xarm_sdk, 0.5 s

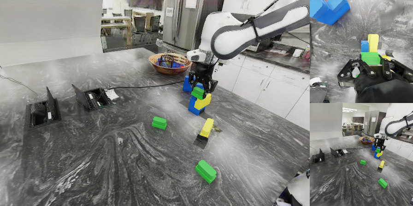R 532 -75 113, 0 0 -100, -96 28 0, 63. Camera 383 568 488, 43 -69 -58, -83 -55 4
arm.set_servo_cartesian([531.5, -74.8, 112.8, -179.8, 0.0, -106.2])
arm.set_gripper_position(604)

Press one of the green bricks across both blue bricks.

arm.set_servo_cartesian([530.4, -75.3, 111.4, -180.0, -0.1, -106.2])
arm.set_gripper_position(222)
